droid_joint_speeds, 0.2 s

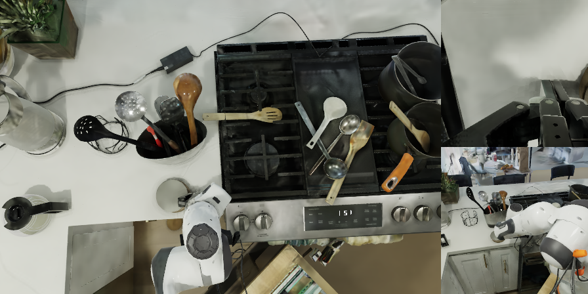R joints -80 -22 76 -148 37 158 6, 506 -96 15, 30 -16 -94, 64 76 8, 0. Camera 422 -114 942, 16 -15 -98, -69 -73 0

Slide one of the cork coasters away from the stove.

[0.01, -0.04, 0.01, 0.04, -0.07, -0.06, 0.11, 1.00]
